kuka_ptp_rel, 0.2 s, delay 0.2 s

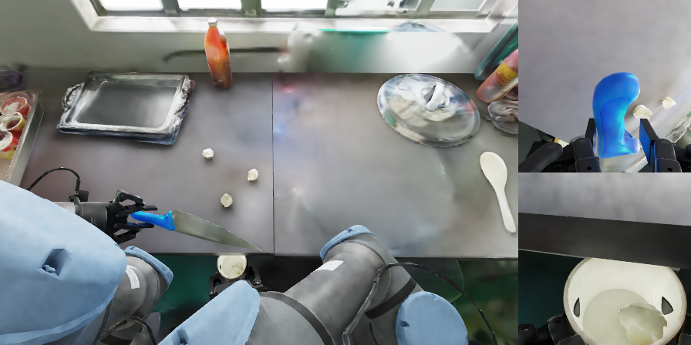R joints 29 -131 -148 -25 37 129, 197 50 -78, 86 10 -50, 11 -99 -1, 74. L joints -34 -75 -150 -81 55 10, 305 249 78, 21 -71 -67, 76 -31 57, 43. Camera 40 -26 735, 49 -3 -87, -9 -100 -1

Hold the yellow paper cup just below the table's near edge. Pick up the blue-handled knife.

R: PTP_REL {A1 -1.02, A2 0.08, A3 1.23, A4 -0.17, A5 -0.55, A6 -1.45}
R: GRIP(73.6)
L: PTP_REL {A1 0.01, A2 0.00, A3 0.00, A4 -0.05, A5 0.02, A6 0.03}
L: GRIP(25.3)
